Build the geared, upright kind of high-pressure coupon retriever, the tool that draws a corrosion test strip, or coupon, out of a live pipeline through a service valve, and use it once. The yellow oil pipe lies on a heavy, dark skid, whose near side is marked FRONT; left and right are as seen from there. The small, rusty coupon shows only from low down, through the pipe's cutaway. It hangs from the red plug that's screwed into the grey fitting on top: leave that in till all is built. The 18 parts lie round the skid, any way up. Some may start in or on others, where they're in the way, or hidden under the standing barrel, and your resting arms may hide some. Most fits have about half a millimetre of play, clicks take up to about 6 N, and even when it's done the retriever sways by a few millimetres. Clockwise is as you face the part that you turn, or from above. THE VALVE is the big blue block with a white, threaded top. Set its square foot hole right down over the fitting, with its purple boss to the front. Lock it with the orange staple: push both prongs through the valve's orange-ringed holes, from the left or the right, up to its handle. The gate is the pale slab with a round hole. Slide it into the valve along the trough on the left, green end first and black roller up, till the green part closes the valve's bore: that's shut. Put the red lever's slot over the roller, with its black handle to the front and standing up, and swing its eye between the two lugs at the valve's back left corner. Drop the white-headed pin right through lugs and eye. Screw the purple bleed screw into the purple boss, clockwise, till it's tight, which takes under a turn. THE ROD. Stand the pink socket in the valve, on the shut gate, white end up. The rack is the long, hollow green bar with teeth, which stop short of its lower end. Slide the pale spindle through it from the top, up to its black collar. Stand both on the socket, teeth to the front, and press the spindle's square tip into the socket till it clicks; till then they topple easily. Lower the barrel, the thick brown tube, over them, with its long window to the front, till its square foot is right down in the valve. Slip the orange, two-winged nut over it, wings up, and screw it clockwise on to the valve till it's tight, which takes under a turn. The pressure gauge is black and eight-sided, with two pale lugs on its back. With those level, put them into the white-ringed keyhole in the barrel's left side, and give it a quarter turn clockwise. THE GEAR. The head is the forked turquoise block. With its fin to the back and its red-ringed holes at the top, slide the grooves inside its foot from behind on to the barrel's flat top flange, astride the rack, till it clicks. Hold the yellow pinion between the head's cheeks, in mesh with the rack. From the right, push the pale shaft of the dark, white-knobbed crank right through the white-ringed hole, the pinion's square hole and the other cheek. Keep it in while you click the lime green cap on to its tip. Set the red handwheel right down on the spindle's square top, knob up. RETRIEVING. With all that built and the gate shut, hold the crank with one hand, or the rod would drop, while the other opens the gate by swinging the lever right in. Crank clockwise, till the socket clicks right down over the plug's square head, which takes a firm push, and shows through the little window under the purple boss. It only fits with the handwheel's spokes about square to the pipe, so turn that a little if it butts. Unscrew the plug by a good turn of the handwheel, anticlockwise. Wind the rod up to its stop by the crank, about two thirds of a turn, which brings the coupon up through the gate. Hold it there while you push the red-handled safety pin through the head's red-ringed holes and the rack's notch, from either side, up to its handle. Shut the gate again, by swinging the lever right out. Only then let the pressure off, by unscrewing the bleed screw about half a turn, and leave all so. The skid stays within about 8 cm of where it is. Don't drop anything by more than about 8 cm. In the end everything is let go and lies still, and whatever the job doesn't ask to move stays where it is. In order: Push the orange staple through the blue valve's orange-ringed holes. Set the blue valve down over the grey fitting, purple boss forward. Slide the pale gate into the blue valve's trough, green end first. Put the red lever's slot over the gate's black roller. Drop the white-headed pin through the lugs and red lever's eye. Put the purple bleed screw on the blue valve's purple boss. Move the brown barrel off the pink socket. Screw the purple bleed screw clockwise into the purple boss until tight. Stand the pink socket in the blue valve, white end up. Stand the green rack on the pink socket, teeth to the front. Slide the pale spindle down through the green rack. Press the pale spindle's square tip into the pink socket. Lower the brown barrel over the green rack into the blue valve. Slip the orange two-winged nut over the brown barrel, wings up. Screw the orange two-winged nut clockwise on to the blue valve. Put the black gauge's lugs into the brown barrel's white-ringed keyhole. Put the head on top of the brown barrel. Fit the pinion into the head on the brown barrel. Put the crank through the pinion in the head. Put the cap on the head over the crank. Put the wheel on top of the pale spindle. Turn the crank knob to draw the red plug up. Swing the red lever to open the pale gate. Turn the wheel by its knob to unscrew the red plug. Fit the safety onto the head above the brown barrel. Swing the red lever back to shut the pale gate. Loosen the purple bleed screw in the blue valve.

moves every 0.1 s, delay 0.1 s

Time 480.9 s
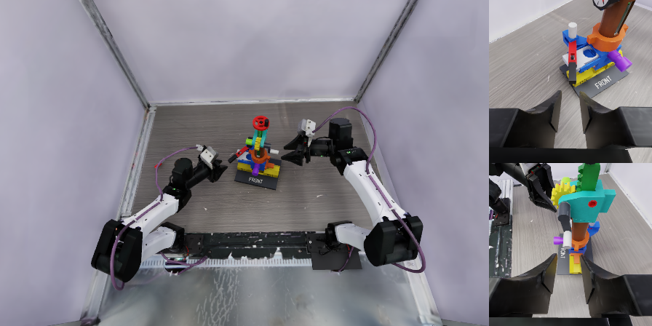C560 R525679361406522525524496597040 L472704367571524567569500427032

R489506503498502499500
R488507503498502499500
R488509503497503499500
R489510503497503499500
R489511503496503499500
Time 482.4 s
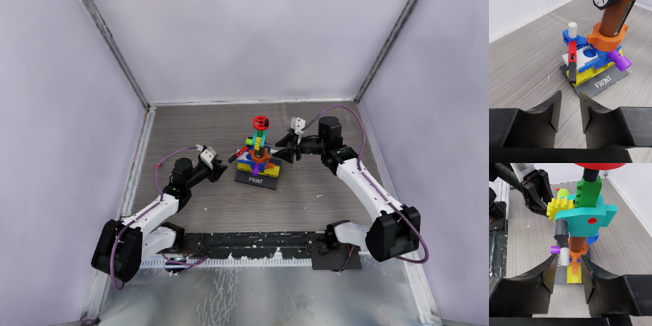C560 R517679364406522525525495597040 L472704367571524567569500427032

R499507498
R500503500
R500502500
hold
hold
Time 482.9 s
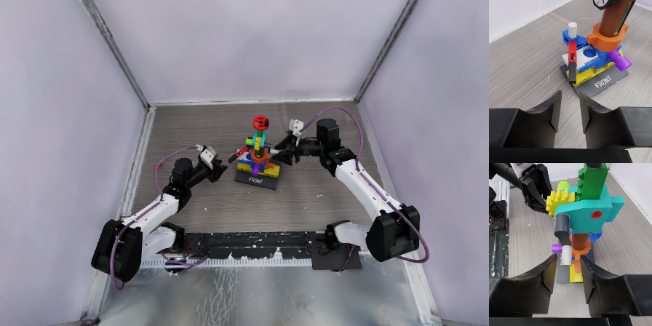C560 R517682363406523526526498597040 L472704367571524567569500427032

R500500500500500500460
R500500500500500500460
R500500500500500500473
R500500500500500500487
R500500500500500500487
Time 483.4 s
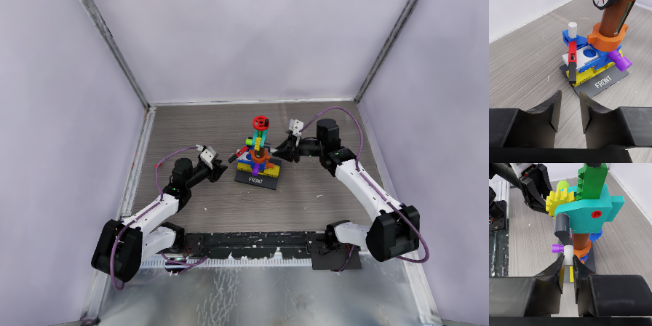C560 R517682364406523526526498597013 L472704367571524567569500427032

R500500500500500500487
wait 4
R501500502 L503499502
R502499504 L505499504501499499500
R502499504 L507500505
R502499503 L508502506
R502499503 L508501508
R502499502 L507499509
